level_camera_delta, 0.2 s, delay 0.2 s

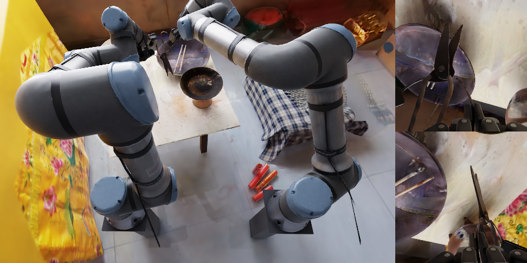R -121 686 845, -60 79 -6, -42 -39 -82, 8. L -219 695 817, 13 83 54, -91 32 -28, 8. Camera 918, -1 87 50, 100 1 0

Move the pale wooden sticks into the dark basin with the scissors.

R485502472489497494492 L485504469490496494492
